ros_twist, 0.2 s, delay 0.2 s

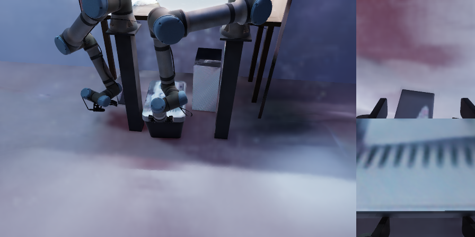R -183 79 225, 57 5 -82, 9 -100 -1, 87. L 148 537 74, 61 -23 -76, 15 97 -18, 88. Camera -1375 -175 1230, 77 10 -63, 13 -99 0

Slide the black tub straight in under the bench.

right_twist: {linear: {x: 0.186, y: 0.018, z: -0.003}, angular: {x: 0.00, y: 0.00, z: 0.00}}
right_gripper: {position: 0.088}
left_twist: {linear: {x: 0.000, y: 0.000, z: 0.000}, angular: {x: 0.00, y: 0.00, z: 0.00}}
left_gripper: {position: 0.088}
